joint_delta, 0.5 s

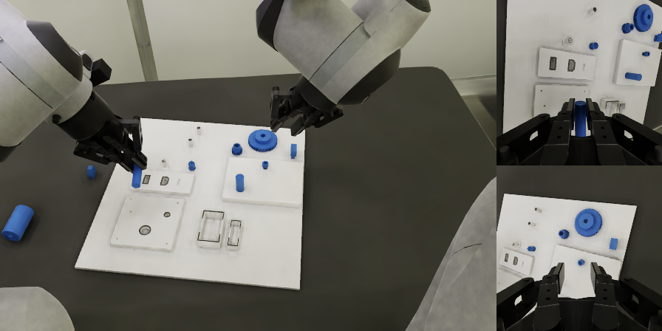R joints 49 -7 -38 -156 58 165 -85, 445 -159 137, 29 36 -89, -1 -93 -37, 33. L joints 7 -1 -17 -150 -48 143 -8, 413 118 122, -1 -44 -90, -11 -89 44, 14. Camera -151 5 702, 67 -10 -74, -15 -99 0

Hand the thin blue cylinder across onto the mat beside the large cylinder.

R550581552504586692534499 L543457515453750547396486
